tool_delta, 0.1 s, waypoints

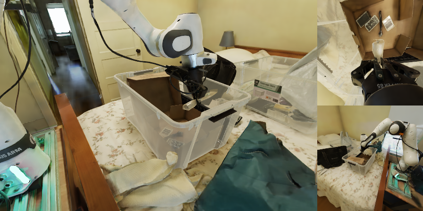R 163 337 613, 18 98 -2, -37 9 93, 13. Camera 542, -1 50 87, 100 3 0

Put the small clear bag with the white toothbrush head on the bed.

R491481424500497501487
